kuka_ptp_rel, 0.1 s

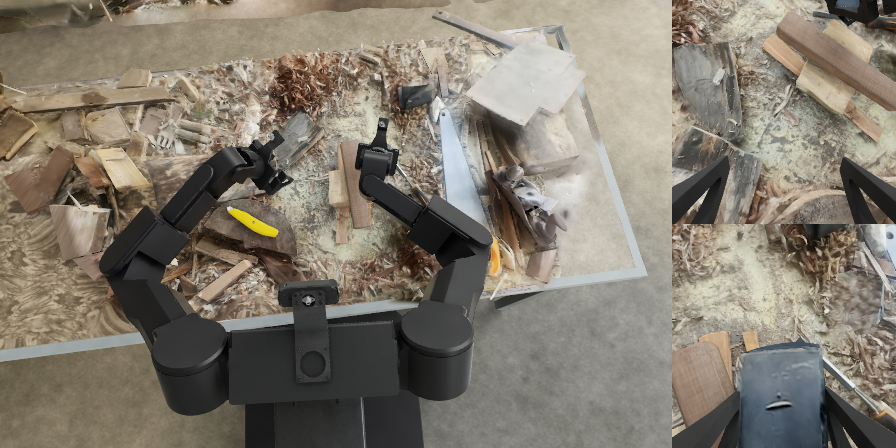R joints -43 22 59 -88 -37 -66 70, 531 -172 103, 50 -13 -85, -25 -97 0, 60. L joints 47 -34 -54 91 64 -12 -63, 483 87 166, 25 -55 -80, -83 -55 12, 85. Camera -18 -45 1292, 29 0 -96, -5 -100 -1

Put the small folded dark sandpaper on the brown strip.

R: PTP_REL {A1 0.47, A2 0.74, A3 1.11, A4 -2.74, A5 0.06, A6 1.61, A7 0.07}
R: GRIP(29.8)
L: GRIP(84.5)
